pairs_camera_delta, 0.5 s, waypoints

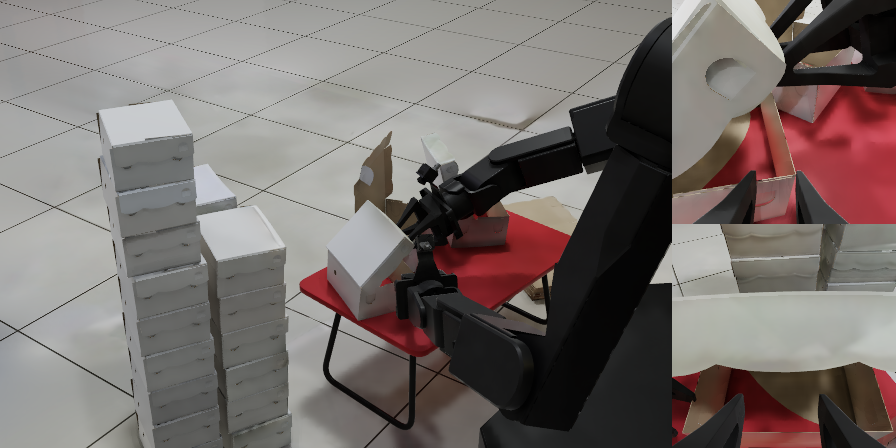R 119 25 1518, -83 54 -12, -40 -44 81, 41. L 134 98 1465, -16 -22 96, 98 -11 14, 22. Camera 871, -1 -87 -49

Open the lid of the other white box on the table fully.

R: position x=-2 y=+1 z=-1 rotation rx=+0.1 ry=-0.2 rz=+0.4 grip=+1 | L: position x=-5 y=+4 z=+2 rotation rx=-0.2 ry=-0.4 rz=+0.2 grip=+1
